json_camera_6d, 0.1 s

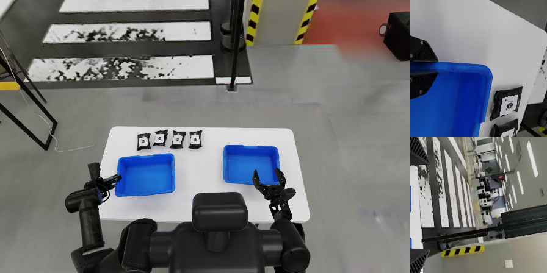R 286 144 1190, -18 -82 54, 97 -6 24, 104. L -481 221 1362, 12 -14 98, 96 -22 -15, 14. Camera 1334, 0 -55 -84
{"right": {"position": [0.286, 0.144, 1.190], "rotation": [0.170, -0.566, -0.807, 0.968, -0.057, 0.244], "gripper": 0.104}, "left": {"position": [-0.481, 0.221, 1.362], "rotation": [-0.239, -0.965, -0.109, 0.963, -0.221, -0.152], "gripper": 0.014}}

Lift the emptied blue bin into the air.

{"right": {"position": [0.286, 0.144, 1.190], "rotation": [0.170, -0.566, -0.807, 0.968, -0.057, 0.244], "gripper": 0.104}, "left": {"position": [-0.474, 0.203, 1.337], "rotation": [-0.237, -0.964, -0.119, 0.963, -0.218, -0.155], "gripper": 0.000}}
